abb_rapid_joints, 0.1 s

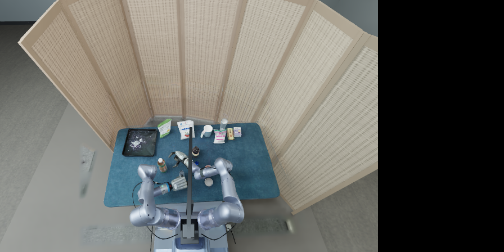R joints 83 -98 11 -81 -23 47 10, 408 133 127, -37 84 -40, 91 41 0, 78, tips -25 82 122, -44 150 131, -35 75 73, -49 70 65, -64 71 56. L joints -78 -105 49 -100 71 106 58, 251 40 106, 28 -17 -95, 1 -98 18, 36, tips 9 94 117, 31 129 142, 37 66 97, 46 70 74, 63 69 66. Camera -108 -5 1397, 56 0 -83, -1 -100 -1
T_ROB_R: MoveAbsJ [83.3,-97.5,10.6,-81.0,-22.6,47.3,10.2], vmax, fine, tool0;
T_ROB_R: g_MoveTo 78.2;
T_ROB_R: Set_thumb [-25.4,81.6,122.1];
T_ROB_R: Set_index [-44.3,150.3,130.9];
T_ROB_R: Set_middle [-34.7,75.0,73.2];
T_ROB_R: Set_ring [-49.1,70.1,64.8];
T_ROB_R: Set_little [-63.8,71.5,55.7];
T_ROB_L: MoveAbsJ [-78.1,-104.9,49.2,-99.6,70.8,106.3,58.5], vmax, fine, tool0;
T_ROB_L: g_MoveTo 36.5;
T_ROB_L: Set_thumb [9.1,94.0,116.6];
T_ROB_L: Set_index [30.6,128.9,142.4];
T_ROB_L: Set_middle [37.1,66.4,96.9];
T_ROB_L: Set_ring [46.2,69.9,73.9];
T_ROB_L: Set_little [62.8,69.2,66.3];

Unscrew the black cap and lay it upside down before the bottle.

T_ROB_R: MoveAbsJ [86.1,-98.1,11.2,-79.8,-19.5,46.7,8.9], vmax, fine, tool0;
T_ROB_R: g_MoveTo 85.2;
T_ROB_R: Set_thumb [-25.2,82.0,121.9];
T_ROB_R: Set_index [-44.2,149.9,130.9];
T_ROB_L: MoveAbsJ [-75.9,-108.3,51.9,-94.1,72.1,106.2,65.4], vmax, fine, tool0;
T_ROB_L: g_MoveTo 0.0;
T_ROB_L: Set_thumb [9.2,94.0,116.7];
T_ROB_L: Set_index [30.6,129.2,142.4];
